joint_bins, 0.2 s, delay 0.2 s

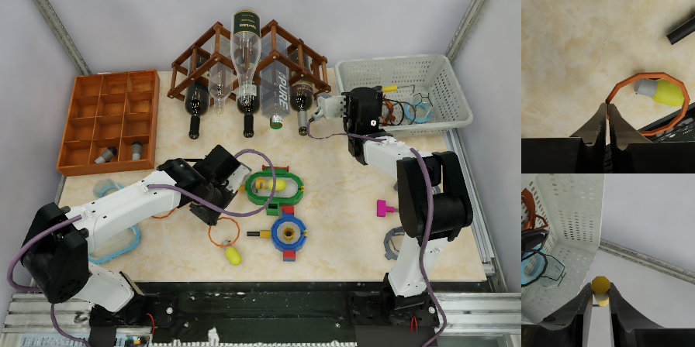R joints 12 104 61 24 22 -93, 524 -306 171, 93 -20 -32, 35 10 93, 14. L joints -44 86 60 -49 -2 -6, 205 113 85, 21 -16 -96, -61 -79 0, 3. Camera -153 -37 957, 48 4 -87, 0 -100 -4

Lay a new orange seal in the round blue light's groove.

135 128 137 97 140 151 0 116 147 150 124 124 115 0
